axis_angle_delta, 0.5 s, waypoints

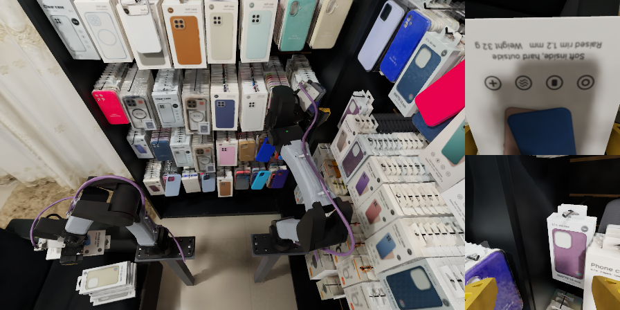R 313 -311 715, 49 -87 -3, -87 -49 -8, 66. L 26 542 317, 7 50 -86, 98 13 16, 87. Camera -245 -3 1192, 60 -5 -80, -5 -100 2

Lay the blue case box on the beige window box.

right position: 2.9 -8.0 0.8; rotation: -0.41 0.09 -0.91 19.6; gripper: 6.6
left position: -9.0 -3.3 -7.2; rotation: -0.89 0.46 -0.01 20.2; gripper: 8.4
